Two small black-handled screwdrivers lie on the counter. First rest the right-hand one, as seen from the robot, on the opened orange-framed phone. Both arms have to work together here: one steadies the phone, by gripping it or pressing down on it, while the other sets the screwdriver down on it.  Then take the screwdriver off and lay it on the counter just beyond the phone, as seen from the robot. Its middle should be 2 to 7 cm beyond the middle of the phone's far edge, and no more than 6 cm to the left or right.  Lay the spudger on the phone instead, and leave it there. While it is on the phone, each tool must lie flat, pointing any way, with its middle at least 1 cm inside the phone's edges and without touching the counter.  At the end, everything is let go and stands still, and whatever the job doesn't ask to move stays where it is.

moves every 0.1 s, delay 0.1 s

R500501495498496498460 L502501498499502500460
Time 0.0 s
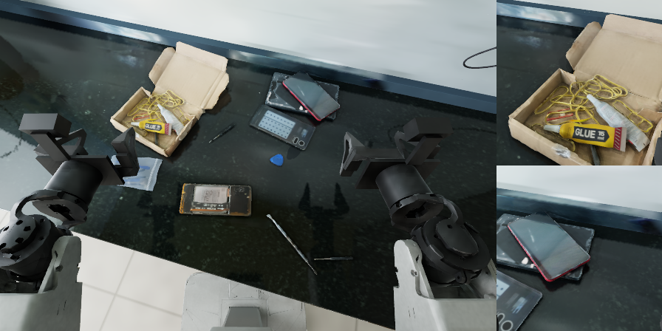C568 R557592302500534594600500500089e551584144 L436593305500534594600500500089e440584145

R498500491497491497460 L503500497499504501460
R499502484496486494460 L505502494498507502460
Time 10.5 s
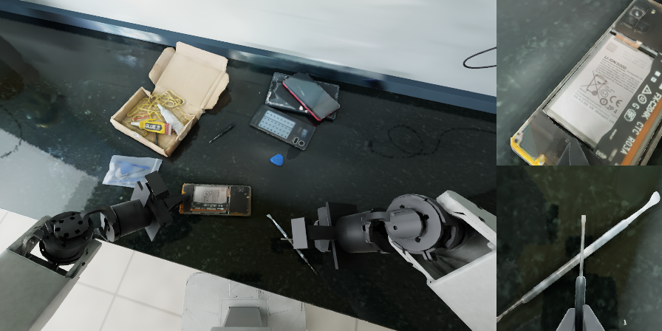C568 R528620260457590499497500600004e622564179 L466628282566560545556499417000e391576158

R477500518 L498501500
R478499520501502500496 L498501500
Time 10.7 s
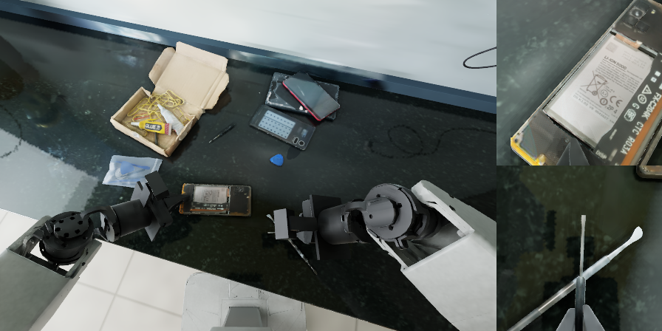C568 R521619263456590499497500600004e617569183 L466628282566560545556499417000e391576158

R474501520 L499502500
R469503521 L499502500
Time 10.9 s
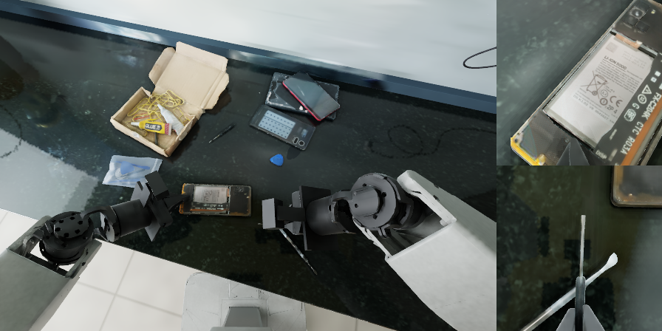C568 R517619266456590499498500600004e613572186 L466628282566560545556499417000e391576158

R476498520e472519513 L498502500
R477498519e470519511 L498501500
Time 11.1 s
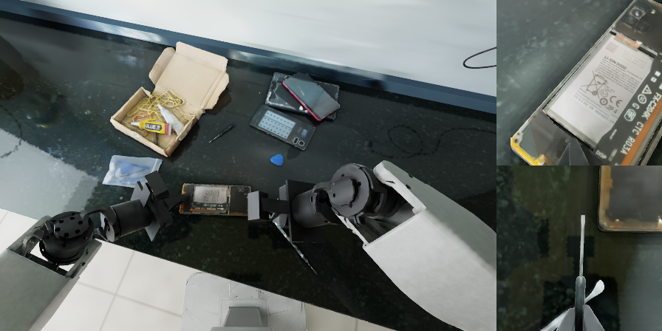C568 R511619270457590499498500600004e608576191 L466628282566560545556499417000e391576158

R472503517 L499502500
R468504516499501500496 L499502500
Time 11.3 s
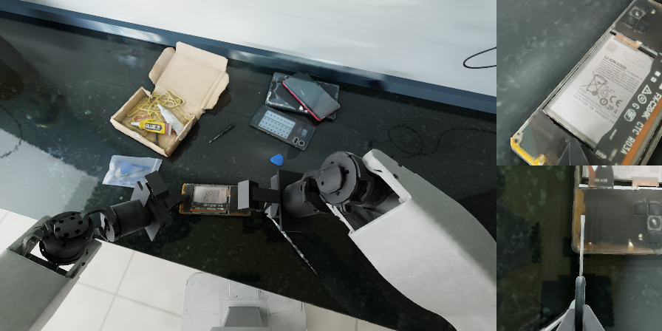C568 R507619273457590500499499600004e603579193 L466628282566560545556499417000e391576158

R475499518 L499501500
R483504515 L498501500
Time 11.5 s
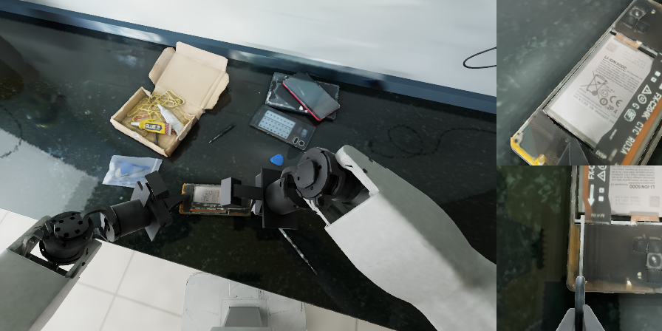C568 R500619275456590499499500600004e598582197 L466628282566560545556499417000e391576158

R487511511e475512500 L498502500
R489514509e474512496 L499502500
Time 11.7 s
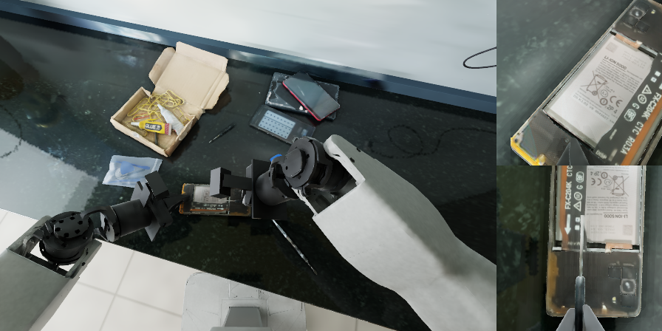C568 R498619279456590501499499600004e594584199 L466628282566560545556499417000e391576158

R487513504 L499502500
R487509502 L498501500
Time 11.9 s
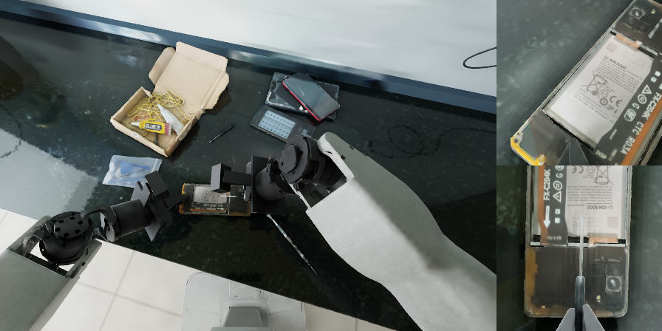C568 R497621281457590501500499600004e590585199 L466628282566560545556499417000e391576158

R494508504 L498501500
R497508503e487506493 L499502500
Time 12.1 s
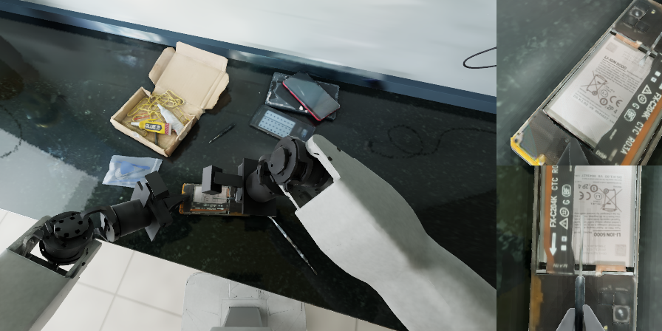C568 R493622281456590500500500600004e587586199 L466628282566560545556499417000e391576158

R500510502e486506490 L499502500
R500511500 L498501500
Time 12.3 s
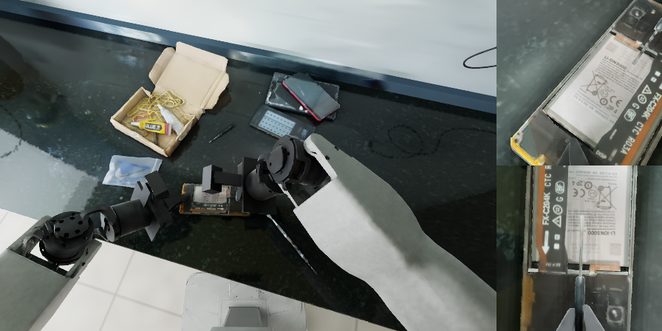C568 R494623282457590501500498600004e586587198 L466628282566560545556499417000e391576158

R497512496 L498502500
R500510498
